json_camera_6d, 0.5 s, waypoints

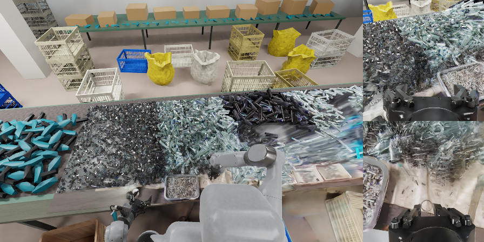R 230 437 1249, 1 67 74, 95 -24 21, 23. L -226 449 1043, 24 -21 95, 95 23 -20, 88. Camera 1264, -1 -67 -74
{"right": {"position": [0.230, 0.437, 1.249], "rotation": [-0.321, -0.701, 0.636, 0.947, -0.244, 0.209], "gripper": 0.023}, "left": {"position": [-0.226, 0.449, 1.043], "rotation": [0.174, -0.950, -0.259, 0.954, 0.228, -0.195], "gripper": 0.088}}

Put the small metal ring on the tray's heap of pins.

{"right": {"position": [0.107, 0.436, 1.251], "rotation": [-0.273, -0.712, 0.647, 0.962, -0.205, 0.180], "gripper": 0.000}, "left": {"position": [-0.226, 0.449, 1.043], "rotation": [0.174, -0.950, -0.260, 0.954, 0.228, -0.195], "gripper": 0.088}}
